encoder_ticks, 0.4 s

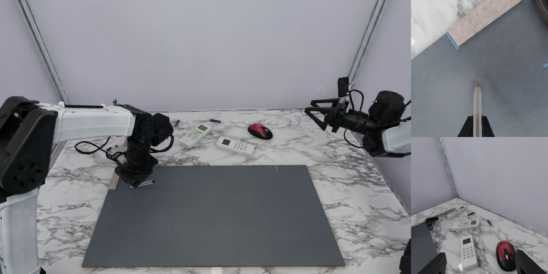R joints -5 108 49 59 -59 12, 453 -301 211, 60 80 1, 79 -59 -19, 67. L joints -35 113 82 -63 -15 -91, 311 231 63, 11 25 -96, 82 -57 -6, 7. Camera -186 36 656, 76 -2 -65, -3 -100 -1
1988,3274,2611,2719,1378,2182,67,1648,3338,2983,1337,1880,1017,7

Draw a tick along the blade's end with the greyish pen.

1988,3274,2611,2719,1378,2182,68,1527,3384,3006,1319,1582,920,0
